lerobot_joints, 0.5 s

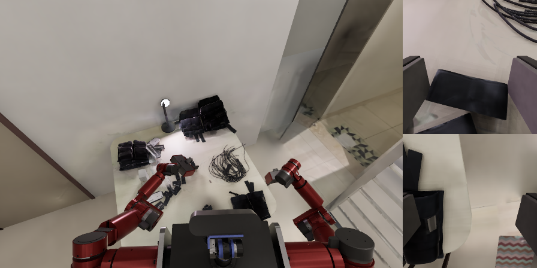R joints 139 -79 50 88 36 -110 -147, 433 -361 121, 17 3 -98, 18 -98 0, 77. L joints -125 -104 121 -43 -36 35 40, 615 111 38, 46 -61 -64, -80 -60 -1, 59. Camera -85 39 1232, 62 1 -78, -2 -100 -3
{"right_j1.pos": 139.4, "right_j2.pos": -79.1, "right_j3.pos": 50.0, "right_j4.pos": 87.5, "right_j5.pos": 35.6, "right_j6.pos": -109.9, "right_j7.pos": -147.4, "right_grip.pos": 99, "left_j1.pos": -124.6, "left_j2.pos": -104.2, "left_j3.pos": 120.7, "left_j4.pos": -42.9, "left_j5.pos": -36.2, "left_j6.pos": 35.2, "left_j7.pos": 39.5, "left_grip.pos": 75}

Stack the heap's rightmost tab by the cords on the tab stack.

{"right_j1.pos": 139.4, "right_j2.pos": -79.1, "right_j3.pos": 50.0, "right_j4.pos": 87.5, "right_j5.pos": 35.6, "right_j6.pos": -109.9, "right_j7.pos": -147.4, "right_grip.pos": 100, "left_j1.pos": -120.8, "left_j2.pos": -103.5, "left_j3.pos": 121.6, "left_j4.pos": -49.7, "left_j5.pos": -32.2, "left_j6.pos": 37.7, "left_j7.pos": 35.8, "left_grip.pos": 69}
